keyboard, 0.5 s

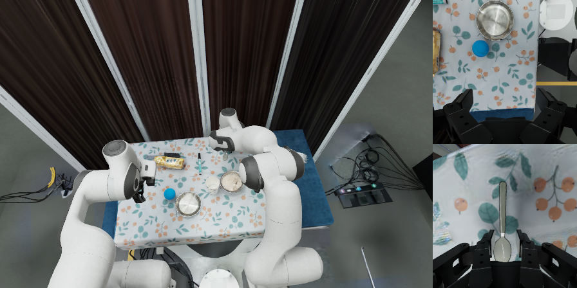R 40 1216 753, 1 100 -3, 97 -1 -25, 30. L -317 943 396, 0 100 1, 6 1 -100, 85. Camera 1254, -2 84 55, 100 2 0

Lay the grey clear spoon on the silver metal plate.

R> f7 x1
